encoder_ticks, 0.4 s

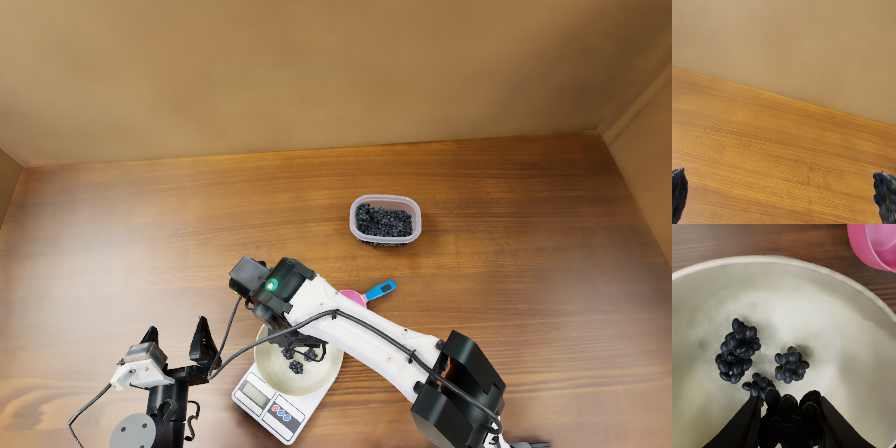R joints 52 116 100 -76 0 57, 233 49 126, -3 -4 -100, -8 -100 4, 21. L joints 4 2 2 -5 2 -14, 246 258 195, 100 3 -8, 5 -97 25, 88. Camera 71 -4 865, 47 -2 -88, -7 -100 -1
2641,3371,3183,1178,2052,2694,21,2090,2072,2068,1996,2069,1889,88

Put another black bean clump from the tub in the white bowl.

2654,3381,3137,1233,2051,2716,21,2090,2072,2068,1996,2069,1889,88
